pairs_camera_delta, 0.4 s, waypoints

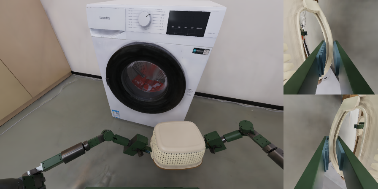R 346 340 726, -81 49 32, -58 -65 -49, 12. L 56 350 718, 82 45 35, -57 68 46, 12. Base. Camera 893, 0 -75 -66

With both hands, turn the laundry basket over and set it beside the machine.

R: position x=-1 y=+0 z=+0 rotation rx=-0.3 ry=+0.1 rz=+0.2 grip=-12 | L: position x=+0 y=-1 z=+1 rotation rx=+0.2 ry=+0.0 rz=+0.0 grip=-12 | base forward=+5 left=-20 turn_left=-1.3
